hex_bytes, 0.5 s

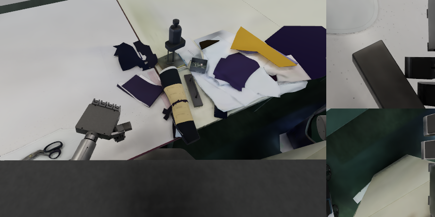R 800 499 344, -40 91 8, -51 -30 81, 64, tips -107 -38 151, -135 -104 151, -114 -126 153, -51 -80 41, -35 -101 42. L -243 633 230, -22 96 -15, -54 1 84, 29, tips -109 52 145, -120 100 138, -88 107 137, -47 84 40, -29 104 40. Base. Head 0 61. Camera 763, -1 88 48, 100 1 0

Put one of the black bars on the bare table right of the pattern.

7FF8048018008008009ED8008008008008008008008008008008008008008008006D17C284175C7FAB10E1B8008008008008008008008008008008008008008008008007FF7FC800800
